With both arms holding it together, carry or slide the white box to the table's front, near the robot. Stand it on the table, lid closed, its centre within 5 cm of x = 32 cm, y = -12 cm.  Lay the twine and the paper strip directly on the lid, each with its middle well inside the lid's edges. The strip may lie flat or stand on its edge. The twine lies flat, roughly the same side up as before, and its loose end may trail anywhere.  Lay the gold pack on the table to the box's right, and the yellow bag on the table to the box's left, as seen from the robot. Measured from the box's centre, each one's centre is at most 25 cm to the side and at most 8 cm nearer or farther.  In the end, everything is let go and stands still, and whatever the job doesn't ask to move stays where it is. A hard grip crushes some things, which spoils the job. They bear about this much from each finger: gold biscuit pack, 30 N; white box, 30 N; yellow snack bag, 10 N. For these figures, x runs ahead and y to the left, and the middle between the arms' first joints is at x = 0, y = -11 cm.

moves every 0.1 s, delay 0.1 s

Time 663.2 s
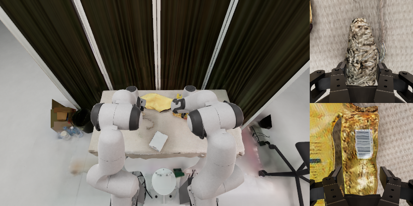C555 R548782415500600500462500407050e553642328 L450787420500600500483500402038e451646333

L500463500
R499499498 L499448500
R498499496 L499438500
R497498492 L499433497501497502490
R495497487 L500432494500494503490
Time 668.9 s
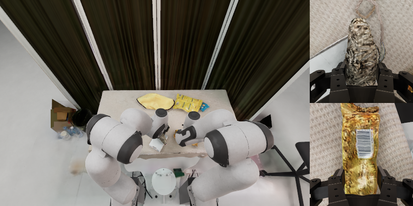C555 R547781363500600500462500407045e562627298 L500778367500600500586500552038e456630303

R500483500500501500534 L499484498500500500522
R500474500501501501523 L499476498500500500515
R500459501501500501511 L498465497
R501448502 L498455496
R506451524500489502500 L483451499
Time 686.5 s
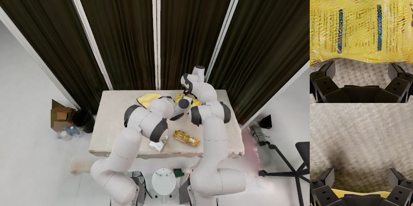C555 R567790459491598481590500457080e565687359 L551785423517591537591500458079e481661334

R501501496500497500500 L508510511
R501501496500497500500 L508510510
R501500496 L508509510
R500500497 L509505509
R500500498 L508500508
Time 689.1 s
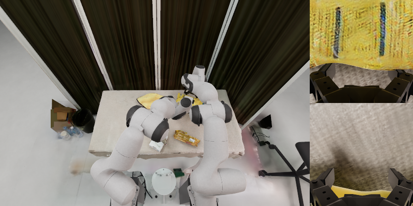C555 R569787460493598483592500460080e565682358 L554787426515592535592500460079e482664335

R487452483494503503500 L490437503500503500500
R481452478494505503500 L483437499499504500500
R468464467493510504500 L465448490499508500500
R456475457492514504500 L450461482498511500500
R445488448491517504500 L437475474498514500500
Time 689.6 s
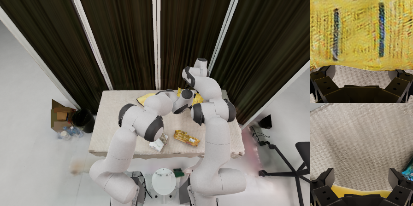C555 R566770458492598484591501458080e565673354 L551769425514594531590501456079e474654331

R438496443491519504500 L429484470498515500500
R436500442493520505500 L428488469499516500500
R436500441493521505500 L430489469501516499500
R438498441494521505500 L432489468501516499500
R438496441495521506500 L434489468502516499500
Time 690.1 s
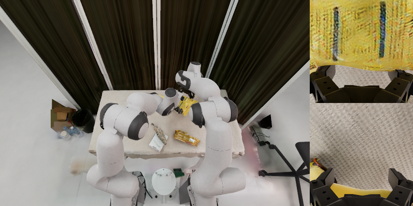C555 R549769444488597481582499442080e560659346 L526767415517596521579499439079e458643326

R437494442496521505500 L435489469503516499500
R437494443497521505500 L436489469504516499500
R436493444498521504500 L436490470504516499500
R435493444498520504500 L436491470505516500500
R434493445498520503500 L436492470505516501500
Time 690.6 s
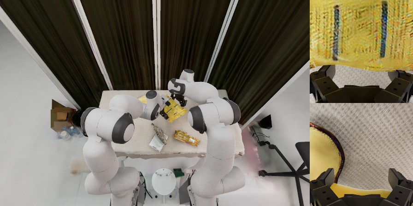C555 R530768427482597483567499425080e555648335 L502766404523597513564495423079e446635317

R433493445498520503500 L435493470506515502500
R432494445499520503500 L435493469505515503500
R431494445499520503500 L436494469504516504500
R430494446499520503500 L437494469504516505500
R430493447499519503500 L438495469503516505500
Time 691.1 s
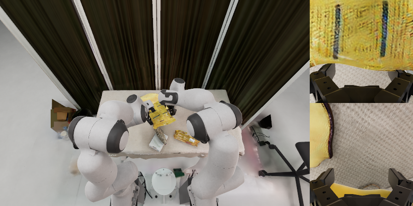C555 R510768410480597489548500412080e550639323 L477766394527596509545496411079e443629306

R430492448499519503500 L439495469503515505500
R429492450499518503500 L440496468502515505500
R429492451499518503500 L441497468502515504500
R428492452500517503500 L442498467501515504500
R428492454500517503500 L444499466500515504500
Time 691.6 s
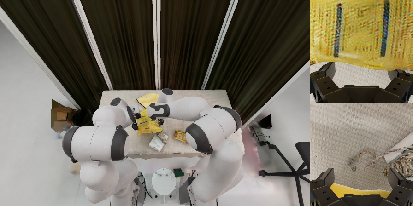C555 R490768391480598494527499404080e546635313 L453766385526596506525499403079e444627297

R428491456500517503500 L445501464500515504500
R427491458500517503500 L447502462499516504500
R427491460501516502500 L448504460498516505500
R433501468501514502500 L455515460497515505500
R440512475502512502500 L462526461497514504500
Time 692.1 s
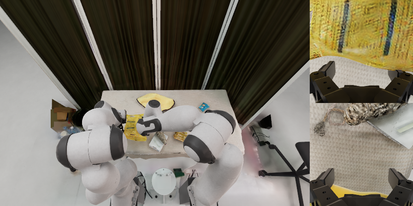C555 R470768372479598497505498400080e541634307 L431766378525597505507503400079e441626294

R456526490502509502500 L479540465496510503500
R468539503503506502500 L491552470495507503500
R477546514502504502500 L499560475495505502500
R481548519502503502500 L504563477495505502500
R481540521502503503500 L504554479495505501500
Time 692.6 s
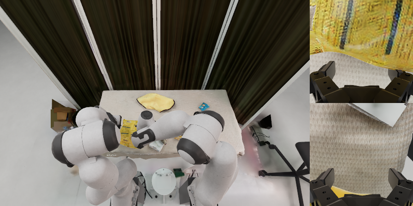C555 R462778362480598499499499400080e534637308 L422776373524597504500504400079e435628300

R481530523502503503500 L504544481496505501500
R482519525501503504500 L500531484497504501500
R485512526501503504500 L496522486498504502500
R490506526501503505500 L490513486498504502500
R496504526502503505500 L485507485498504502500
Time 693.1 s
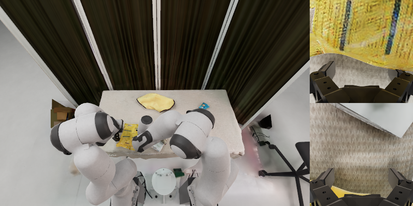C555 R462788360481598499498499400080e529642314 L422788373524597502500502400079e426633311

R498502525502503504500 L484505483498504502500
R500503523502503504500 L485504481497504502500
R498503521501503503500 L490505479496505502500
R495502519501503503500 L494506478496505501500
R493501519501503503500 L498506478496504501500
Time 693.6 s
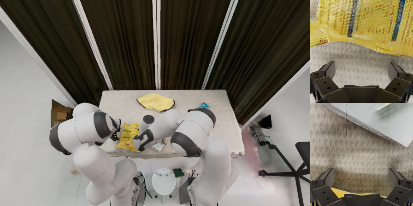C555 R464789362480598499499499400080e530642315 L418788374523597503500503400079e425633311

R492500519501503503500 L499506478496504501500
R492500520501503503500 L499506478496504501500
R492500520501503503500 L499506478496504501500
R492501519501503503500 L499506479497503501500
R492502516501502503500 L500505483497502501500
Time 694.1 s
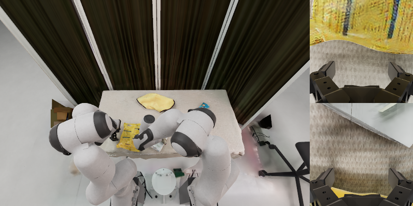C555 R464789363479598500497499400080e530642315 L417788372523597501497502400079e425633311

R493503511 L500503488
R495504505 L500500495
R496503500
R498501498 L499498502
R499499498 L499498502
